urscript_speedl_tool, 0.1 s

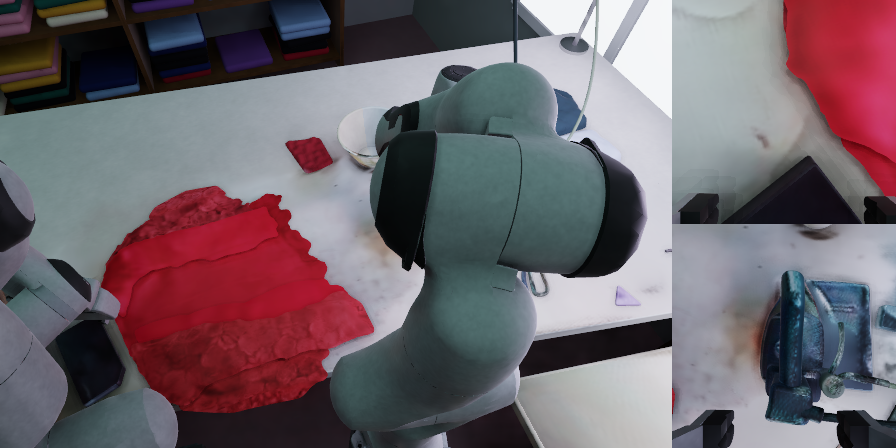R 211 750 634, 1 100 0, 85 0 52, 59. L -563 946 407, 4 100 1, 100 -4 -1, 78. Camera 979, 0 82 58, 100 0 0

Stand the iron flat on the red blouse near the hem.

speedl(in_tool([0.043, 0.008, 0.132, 0.01, -0.02, 0.07]), a=5) # right
rq_move(64) # right
speedl(in_tool([0.006, 0.008, -0.117, 0.00, 0.00, 0.00]), a=5) # left
rq_move(0) # left
